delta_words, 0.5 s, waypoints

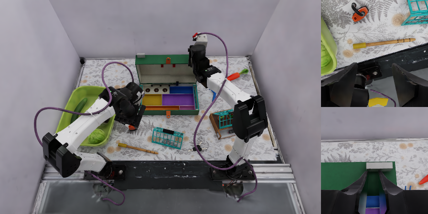R 151 711 724, 2 29 96, 100 0 -2, 15. L -155 791 389, 9 97 24, 94 0 -34, 60. Camera 972, -2 86 52, 100 3 0

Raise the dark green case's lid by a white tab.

R right 4 down 13 away 64 tipnear 1 close 1 L open 1
